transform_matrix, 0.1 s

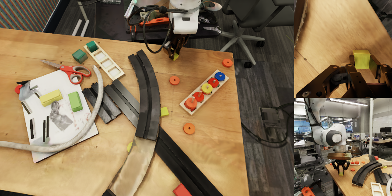R 356 71 22, 0 0 -100, -65 76 0, 25. Camera 805 -63 535, -45 3 -89, 5 100 0
matrix: -0.758 -0.653 -0.002 0.356 -0.653 0.758 -0.001 0.071 0.002 0.000 -1.000 0.022; gripper: 0.025

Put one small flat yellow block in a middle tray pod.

matrix: -0.757 -0.653 -0.003 0.355 -0.653 0.757 -0.001 0.071 0.003 0.001 -1.000 0.036; gripper: 0.000
